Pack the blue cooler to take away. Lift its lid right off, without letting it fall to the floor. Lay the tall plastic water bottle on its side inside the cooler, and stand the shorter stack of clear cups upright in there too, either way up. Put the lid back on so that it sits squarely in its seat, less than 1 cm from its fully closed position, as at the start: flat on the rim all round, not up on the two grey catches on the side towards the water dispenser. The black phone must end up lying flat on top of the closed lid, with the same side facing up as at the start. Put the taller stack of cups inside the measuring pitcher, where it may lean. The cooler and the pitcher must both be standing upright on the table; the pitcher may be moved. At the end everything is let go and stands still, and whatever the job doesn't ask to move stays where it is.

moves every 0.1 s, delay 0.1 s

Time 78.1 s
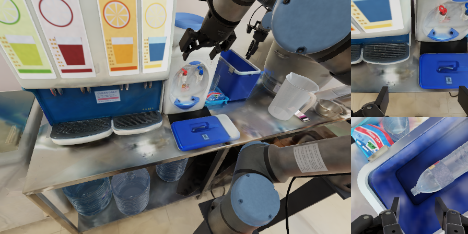C544 R627613522486599500526503596048 L520560376483588545594501534087

hold
hold
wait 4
R465511497501490500500
R399531486503472500500
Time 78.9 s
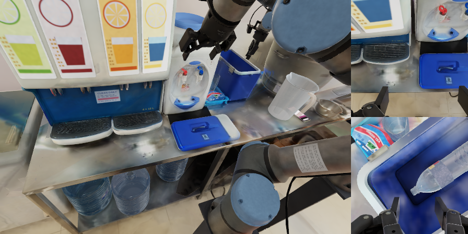C544 R627613522486599500525503597048 L520560376483588545594501534087

R371541478503465500500
R416529482502478500500
R475510494500494500500
hold
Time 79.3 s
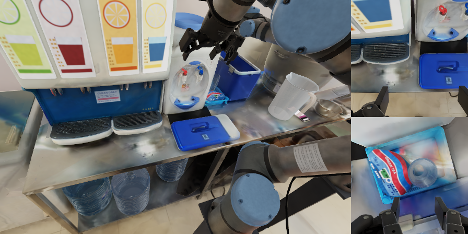C544 R594624516486599499494500600048 L520560376483588545594501534087

hold
R500502500
R500502500
hold
hold
